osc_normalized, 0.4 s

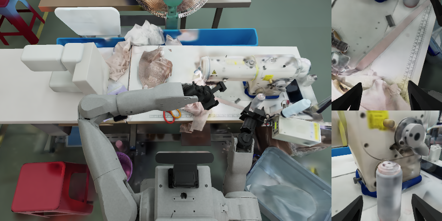R 468 -400 95, 88 -47 -4, -47 -88 -1, 60. L 499 -183 110, 24 -60 -76, -94 -35 -1, 57. Camera 24 49 1002, 42 1 -91, 0 -100 -1

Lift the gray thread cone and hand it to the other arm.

[0.201, -0.131, -0.002, -0.002, 0.004, -0.044, -0.33, 0.000, 0.000, 0.000, 0.000, 0.000, 0.000, -0.25]
